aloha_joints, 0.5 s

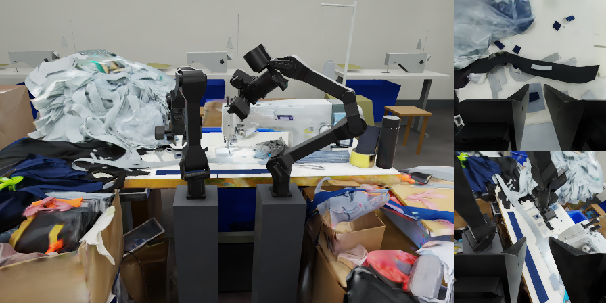R joints 71 35 59 -63 15 -11, 103 18 265, 49 62 -61, 87 -39 30, 34. L joints 16 88 49 -21 4 10, 345 225 50, 49 6 -87, 9 -100 -2, 22. Camera -944 91 525, 93 -5 -37, -5 -100 1
[0.275, 1.537, 0.850, -0.373, 0.073, 0.177, 0.26, 1.231, 0.613, 1.036, -1.108, 0.262, -0.186, 0.39]

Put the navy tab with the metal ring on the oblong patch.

[0.230, 1.835, 1.276, -0.600, 0.173, 0.477, 0.26, 1.225, 0.631, 1.043, -1.114, 0.259, -0.184, 0.39]
